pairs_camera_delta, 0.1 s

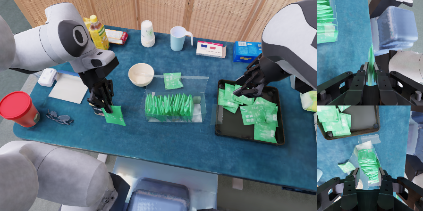R 241 -57 598, -33 32 89, -35 83 -43, 36. L -170 7 700, 28 81 51, -27 58 -77, 9. Camera 810, 0 -47 -88

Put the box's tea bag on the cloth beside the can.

R: position x=+4 y=+7 z=-1 rotation rx=-1.0 ry=+0.9 rz=-0.1 grip=-1 | L: position x=+5 y=+20 z=+51 rotation rx=-2.7 ry=-8.4 rz=+4.5 grip=-9
